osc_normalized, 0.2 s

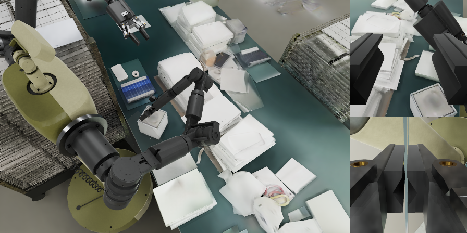R 273 -96 288, -68 33 -66, 74 33 -59, 2. L 457 92 538, -1 -90 -43, -100 0 1, 40. Camera -12 -624 1235, 36 38 -85, 73 -69 0

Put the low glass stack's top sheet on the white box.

[0.165, 0.180, -0.082, 0.078, 0.287, -0.573, 1.00, 0.000, 0.000, 0.000, 0.000, 0.000, 0.000, -0.10]
